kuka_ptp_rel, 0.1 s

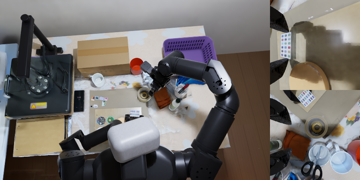R joints -117 -31 129 -97 -135 58 -23, 407 -165 173, 0 0 -100, 64 -77 0, 60. L joints -19 26 -67 -115 -94 -27 -83, 288 -19 18, 43 -7 -90, 16 99 0, 64. Camera 77 -13 1296, 29 -2 -96, -9 -100 -1

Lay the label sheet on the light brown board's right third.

R: GRIP(60.3)
L: PTP_REL {A1 0.06, A2 0.04, A3 -0.01, A4 -0.07, A5 -0.11, A6 0.02, A7 -0.01}
L: GRIP(77.9)
